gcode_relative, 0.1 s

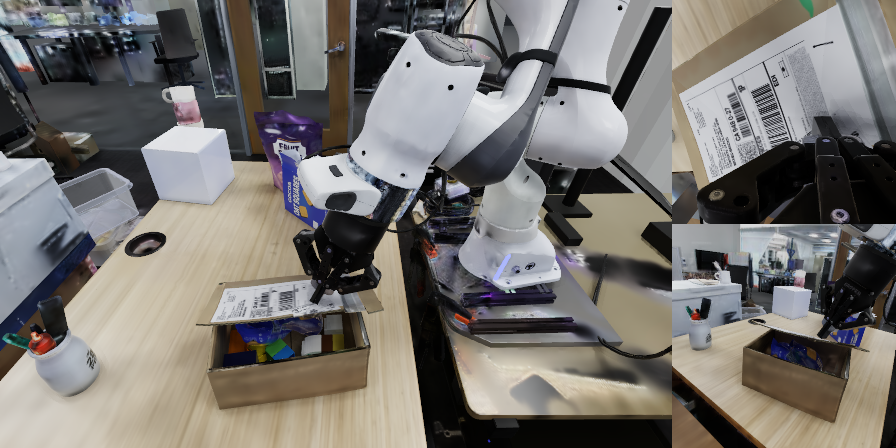R 393 266 165, 37 4 -93, -86 38 -32, 0. Camera 370 591 537, 0 -80 -60, -100 0 0

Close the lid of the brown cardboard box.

G91 G1 X-0.2 Y-0.1 Z-0.3 A0.0 B0.0 C0.0 S0.4
